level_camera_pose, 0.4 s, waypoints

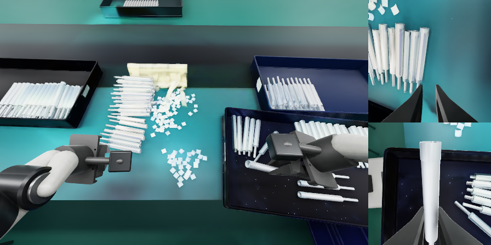R 213 354 91, -41 91 -1, 6 3 100, 15. L -205 394 137, 10 91 41, -4 41 -91, 15. Camera 488, 1 85 52, 100 -1 0
R553589273459591499506503600015 L449598284510591541496541409015

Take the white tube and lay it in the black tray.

R558603274498600499510501600000 L434606294473581552483550415014
